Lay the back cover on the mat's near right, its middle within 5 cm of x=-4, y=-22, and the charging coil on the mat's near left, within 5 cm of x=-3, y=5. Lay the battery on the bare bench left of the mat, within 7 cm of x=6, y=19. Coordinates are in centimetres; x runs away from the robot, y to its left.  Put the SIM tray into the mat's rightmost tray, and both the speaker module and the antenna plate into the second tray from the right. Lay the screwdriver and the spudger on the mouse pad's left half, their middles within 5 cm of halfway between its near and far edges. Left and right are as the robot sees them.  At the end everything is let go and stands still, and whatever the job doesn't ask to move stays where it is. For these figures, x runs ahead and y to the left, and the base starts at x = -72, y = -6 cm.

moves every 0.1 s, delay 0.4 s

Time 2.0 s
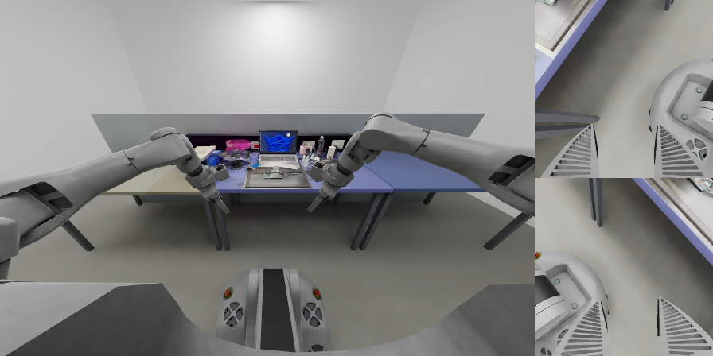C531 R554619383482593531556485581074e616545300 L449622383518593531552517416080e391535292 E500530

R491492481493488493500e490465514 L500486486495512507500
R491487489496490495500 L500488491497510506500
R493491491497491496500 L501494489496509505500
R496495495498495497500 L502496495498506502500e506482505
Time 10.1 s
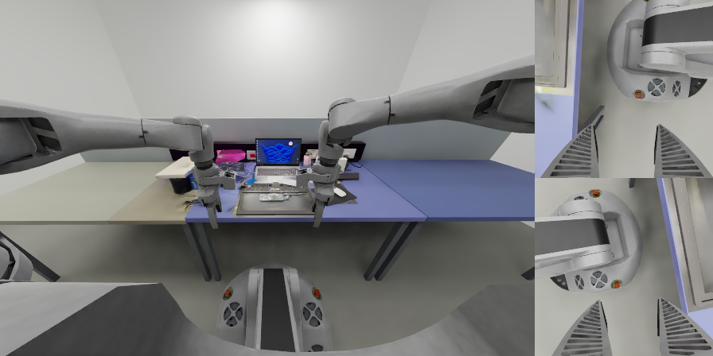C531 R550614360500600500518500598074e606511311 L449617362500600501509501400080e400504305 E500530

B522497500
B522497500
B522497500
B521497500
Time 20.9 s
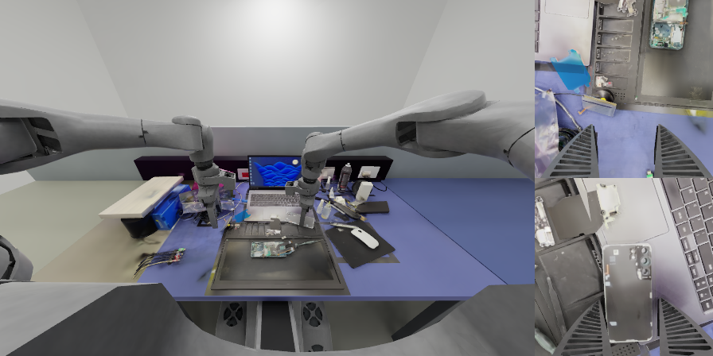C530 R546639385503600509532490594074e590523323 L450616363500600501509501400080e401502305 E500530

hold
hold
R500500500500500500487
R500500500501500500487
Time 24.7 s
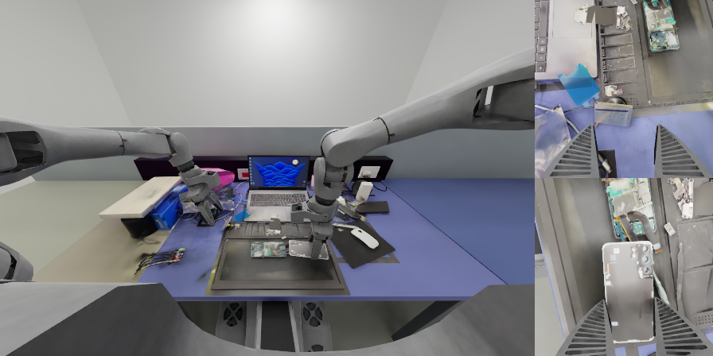C530 R544630337502600503511497599062e606508314 L445623372532595495490498401080e397507302 E500530

R497508488 L506505508500502492500e518506517
R498505494 L504498511502501496500
R499507496 L507500510502500496500
R500509497 L507503508501500496500
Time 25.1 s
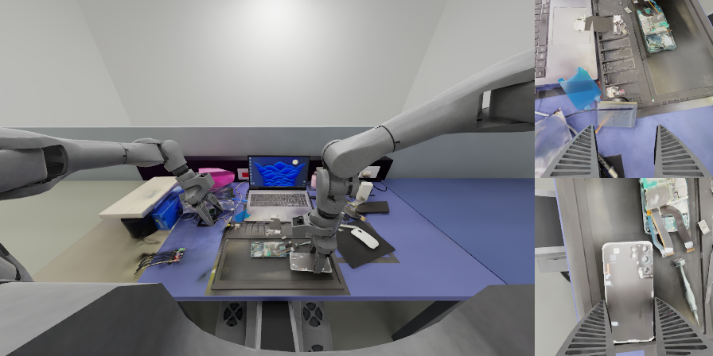C530 R545635328502600502506498600062e606508314 L444627374543590490483498401080e401514306 E500530

R500510497 L507504508501500496500
R500510499e496499502 L508504509501500496500
R500510499e496499502 L507503509501499496500e517507512
R498508502 L507504509501499496500e518507512
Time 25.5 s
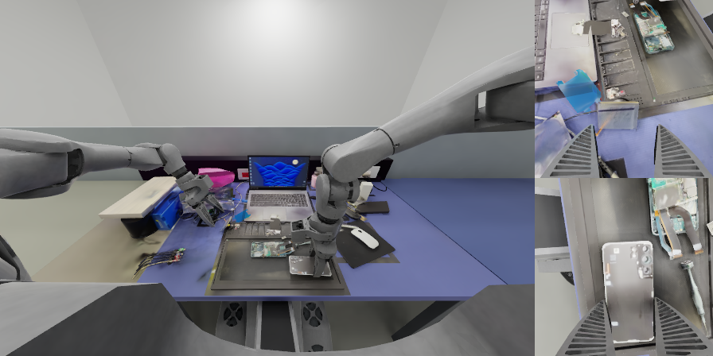C530 R544636326502600502506497600062e605508314 L444629375547587489480498402080e405516311 E500530

R499505502 L506497513503500497500
R500504500500499500510 L506496511503499498500
R500502500500499500510 L505496508502498498500
R500502499500500500506 L504495508502498498500
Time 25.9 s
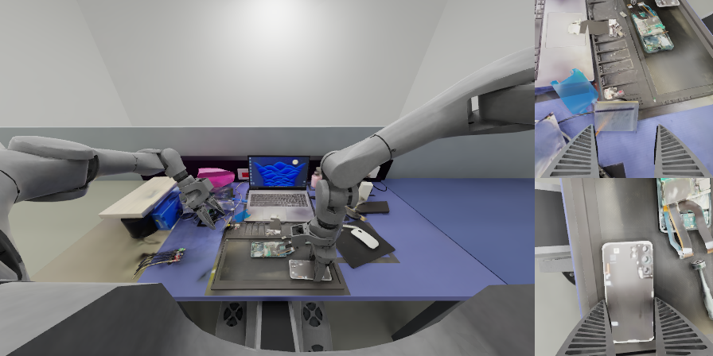C530 R544640325502600502506498600062e604509315 L445633375550586487479497402080e409520314 E500530

R500502498 L503495509
R500502498 L503495509
R500502498 L503496507
L502497504
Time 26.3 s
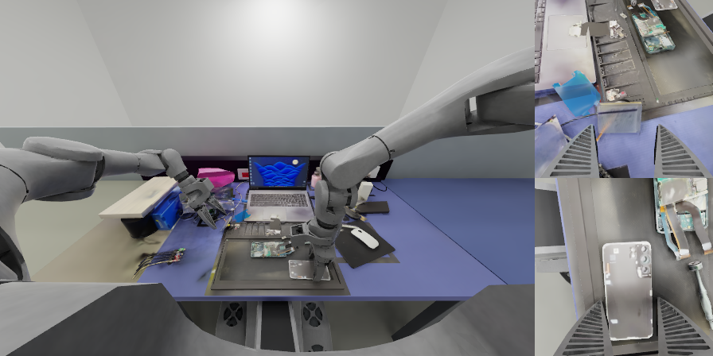C530 R544640326502600503505497600069e604509315 L446633376551585487477498403080e411521315 E500530

L502499502
hold
hold
hold
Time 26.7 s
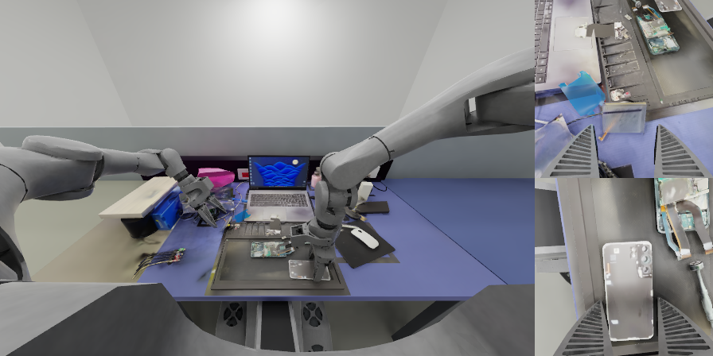C530 R544641326502600503505497600070e604509315 L446632377552585489479500402080e411521315 E500530

hold
R499486502 L505506499
R499472503499501501500 L510513498
R496469518500503501500 L509514497
R493475531500505501500 L506514495498499501500
R492480535500505501500 L504513496
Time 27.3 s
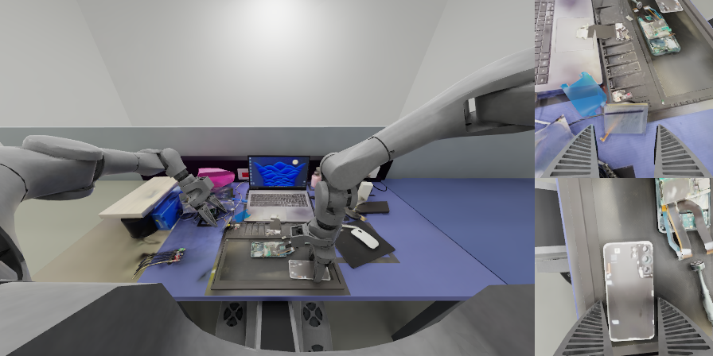C530 R544640325502600502505498600070e604508315 L447632378552585489480500402080e412521316 E500530

R493488534501504501500 L503511496
R494494531501504501500 L501509496
R494497525500503501500 L500508497
R495498514 L498507497e506499504
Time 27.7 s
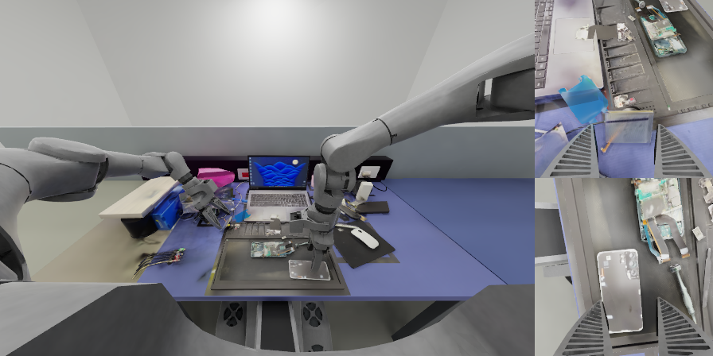C530 R542631331500600499510501600070e603504314 L451635378553584490480501402080e412522316 E500530

R497499506 L498506497e506499504
R498499502 L501499503
R499499502 L502499503501500500476
R499499502e498495500 L500501501500500500476
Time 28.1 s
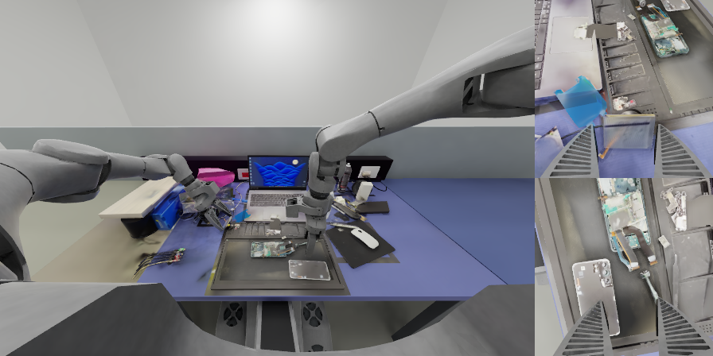C530 R540629341500600499515501599070e601503316 L452638377553584489480499402080e413523316 E500530

R498499502e498495500 L499500500500500500488
R499498502 L499500500500500500492
L500501499500500500492
L500501499500500500492
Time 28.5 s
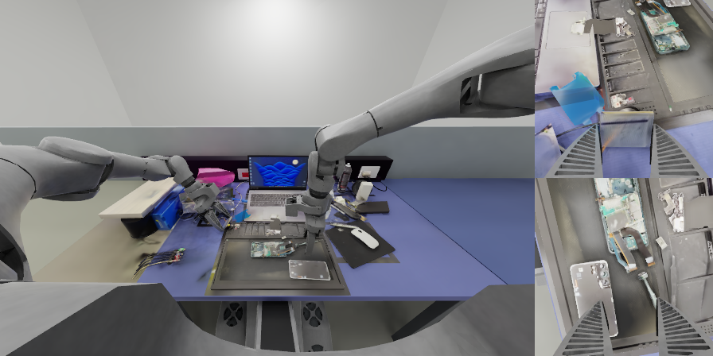C530 R540629342499600499515501599070e600503316 L452639377552585489480500402067e414523317 E500530

L498497499
L497493500
L496490501
L496491501
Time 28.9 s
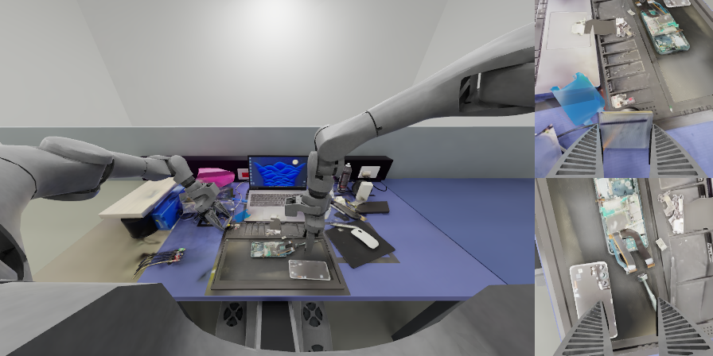C530 R539629342499600500514501599070e600502316 L452639377552585489480500402066e415522317 E500530

L496492501
L496493500
L496493500
L496493500e504492502
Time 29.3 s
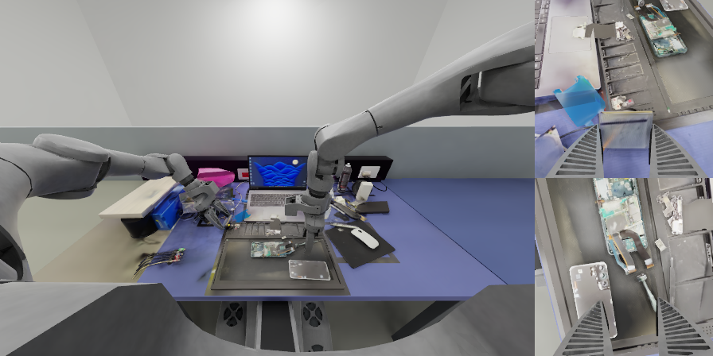C530 R539629342499600500514500599070e600502316 L452636377553584489480500402066e414521317 E500530

L497496500e505494503
L501493505
L501496504
L500499502
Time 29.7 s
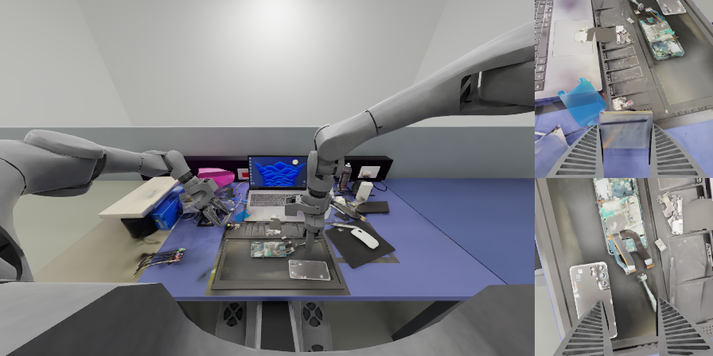C530 R539629342499600500515500599070e600502316 L450634376552584489480499402066e413519316 E500530

L500499502
hold
hold
hold
